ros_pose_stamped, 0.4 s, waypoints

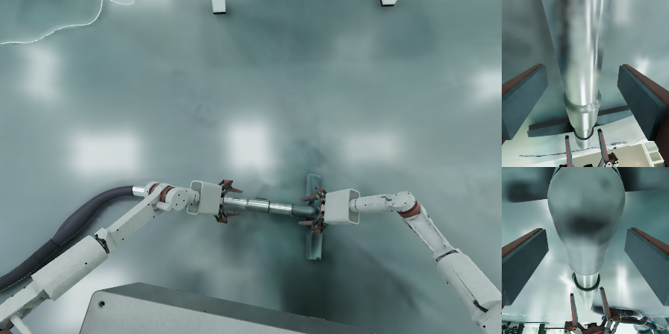R 549 -114 58, -3 52 -85, -100 -4 1, 66. L 539 90 48, 19 -53 -83, 98 6 19, 62. Base. Camera 375 34 934, 31 4 -95, 19 -98 2
right_pose: {position: {x: 0.5489, y: -0.1138, z: 0.0576}, orientation: {x: -0.693, y: 0.668, z: 0.197, w: 0.184}}
right_gripper: {position: 0.0663}
left_pose: {position: {x: 0.5390, y: 0.0901, z: 0.0479}, orientation: {x: 0.675, y: 0.676, z: -0.126, w: 0.267}}
left_gripper: {position: 0.0619}
base: {forward: 0.0000, left: 0.0000, turn_left: 0.000}

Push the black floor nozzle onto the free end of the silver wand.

right_pose: {position: {x: 0.5498, y: -0.1114, z: 0.0590}, orientation: {x: -0.691, y: 0.669, z: 0.198, w: 0.188}}
right_gripper: {position: 0.0689}
left_pose: {position: {x: 0.5391, y: 0.0904, z: 0.0473}, orientation: {x: 0.676, y: 0.675, z: -0.126, w: 0.267}}
left_gripper: {position: 0.0637}
base: {forward: 0.0000, left: 0.0000, turn_left: 0.001}
